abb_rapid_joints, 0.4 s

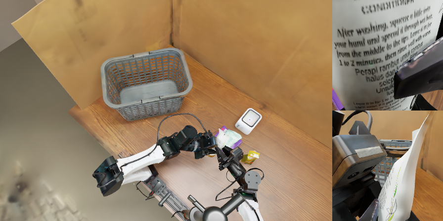R joints 33 88 36 56 -41 5, 280 70 272, 26 96 6, 97 -26 -1, 20. L joints -18 55 32 -4 27 10, 279 76 219, 61 -69 -40, -73 -68 5, 34. Camera -59 40 1150, 32 31 -89, 66 -75 -2
T_ROB_R: MoveAbsJ [33.2,87.6,35.9,55.5,-41.3,4.8], vmax, fine, tool0;
T_ROB_R: g_MoveTo 19.8;
T_ROB_L: MoveAbsJ [-18.1,55.2,32.4,-4.1,27.1,10.3], vmax, fine, tool0;
T_ROB_L: g_MoveTo 33.7;

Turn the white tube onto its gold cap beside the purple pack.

T_ROB_R: MoveAbsJ [30.7,84.5,33.1,55.4,-43.3,5.1], vmax, fine, tool0;
T_ROB_R: g_MoveTo 59.6;
T_ROB_L: MoveAbsJ [-18.1,55.3,32.4,-4.2,27.6,9.9], vmax, fine, tool0;
T_ROB_L: g_MoveTo 28.8;
